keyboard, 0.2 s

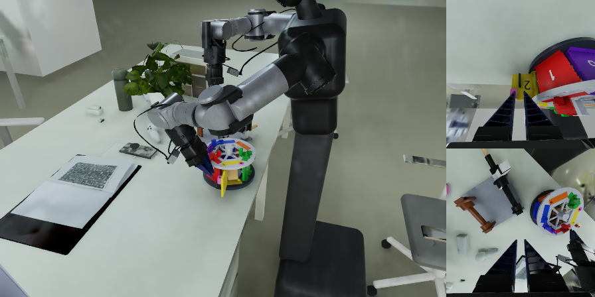R -39 597 1293, 4 99 -16, 28 -16 -95, 17. L -44 736 982, 49 87 -11, 22 0 98, 20. Camera 834, 0 54 84, 100 0 0

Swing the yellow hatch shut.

L> d5 f12 s1
